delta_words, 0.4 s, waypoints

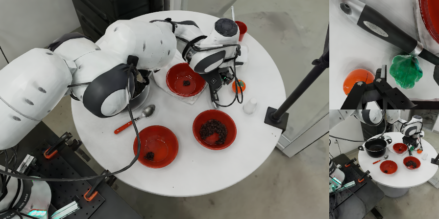R 217 899 612, 11 98 14, -64 -4 77, 70. Camera 950, 0 89 46, 100 0 0

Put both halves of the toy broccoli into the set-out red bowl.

R right 12 down 18 away 10 tipaway 1 cw 1 tipright 1 close 1
